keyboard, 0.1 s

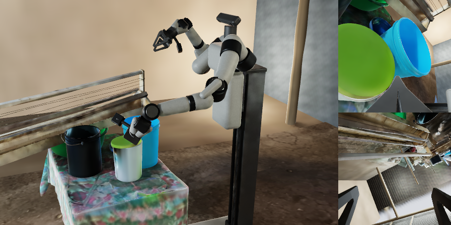R -71 391 2061, -74 60 -30, 1 -43 -90, 89. L -151 667 1592, -17 38 91, 53 -74 41, 0. Camera 912, 0 34 94, 100 0 0

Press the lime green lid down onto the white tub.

L> a3 w6 k3 e3 j1
